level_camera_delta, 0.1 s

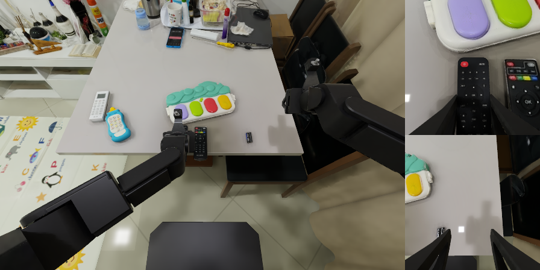R 284 431 363, 0 81 58, 100 0 0, 50. L -70 590 324, 1 81 58, 100 -2 1, 39. Base. Camera 611, 1 87 50, 100 -1 0

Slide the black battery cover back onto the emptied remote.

R500500500500500500502 L501500500500500500515 B500500500
